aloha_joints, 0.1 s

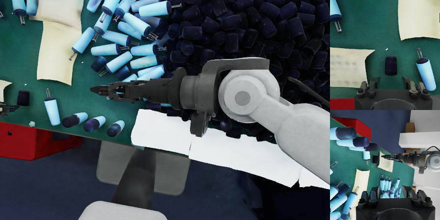R joints 27 43 -87 107 -32 31 8, 338 108 257, -15 90 -41, -15 39 91, 52. L joints 103 46 0 -115 -127 9 3, 217 439 78, 0 -6 -100, 0 -100 6, 53. Camera 370 -25 721, -11 -3 -99, 20 -98 1
[1.806, 0.795, -0.004, -2.010, -2.216, 0.156, 0.051, 0.59, 0.474, 0.746, -1.514, 1.875, -0.560, 0.540, 0.135, 0.59]

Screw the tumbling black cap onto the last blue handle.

[1.931, 0.733, -0.106, -1.930, -2.210, 0.161, 0.041, 0.60, 0.474, 0.746, -1.514, 1.875, -0.560, 0.540, 0.135, 0.60]
